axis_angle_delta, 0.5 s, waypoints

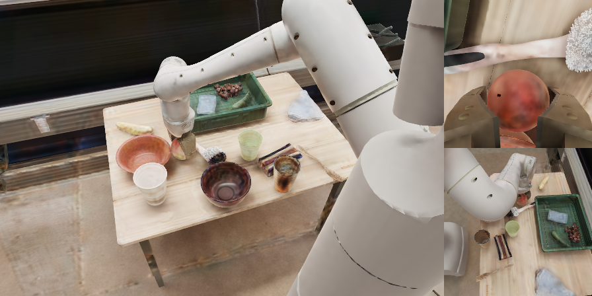R 582 162 32, 0 0 -100, -95 -31 0, 99. Camera -108 255 754, 65 -22 -72, -31 -95 0

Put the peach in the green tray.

position: 0.0 0.1 -0.2; rotation: -0.20 -0.66 0.72 0.2; gripper: 6.6
